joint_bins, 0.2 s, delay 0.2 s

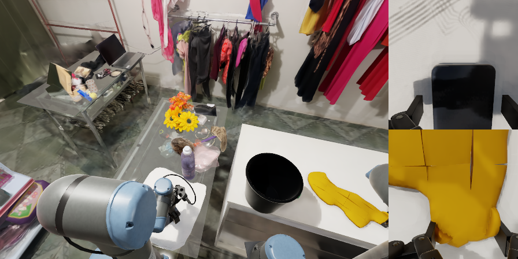R joints -155 -121 -100 -49 90 -106, 138 -920 77, 0 0 -100, 64 -76 0, 66. L joints -102 -98 -155 -17 90 43, 241 120 15, 0 0 -100, -82 -57 0, 88. Camera -119 9 1035, 68 -3 -73, -5 -100 0

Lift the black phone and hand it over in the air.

128 128 128 129 128 128 255 128 128 128 128 128 128 137
